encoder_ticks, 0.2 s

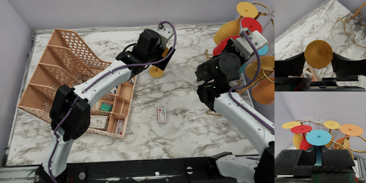R joints 14 80 48 55 77 -21, 352 -389 312, 43 -90 7, -90 -44 -2, 11. L joints -42 132 114 -12 0 0, 477 -124 145, 64 -57 -51, -67 -74 -1, 86. Camera 17 -9 797, 40 -1 -92, -5 -100 -1
2209,2961,2595,2675,2928,1808,11,1566,3551,3340,1913,2047,2047,86

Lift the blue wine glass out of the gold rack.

2209,2961,2595,2675,2928,1808,0,1565,3537,3376,1860,2048,2044,87
